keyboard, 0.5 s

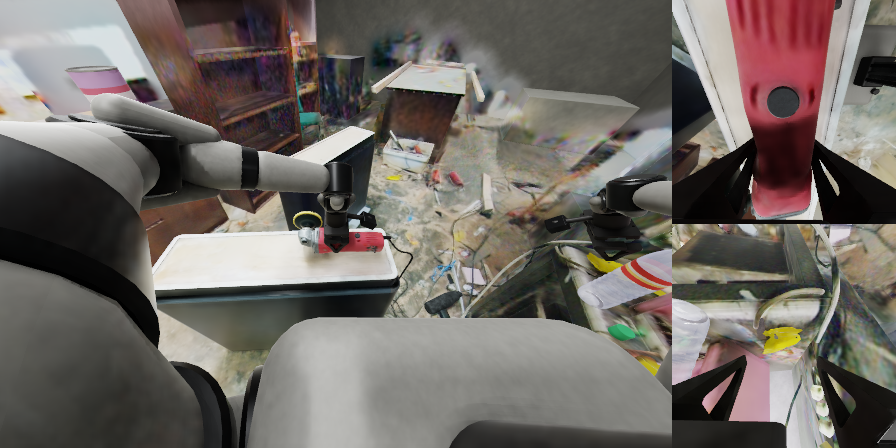R 746 403 323, 53 83 -17, 44 -9 90, 89. L 5 453 366, 1 100 -2, 2 -2 -100, 60. Base. Camera 1202, 1 71 70, 100 -1 0

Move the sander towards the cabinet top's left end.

L> a1 r2 w2 x41
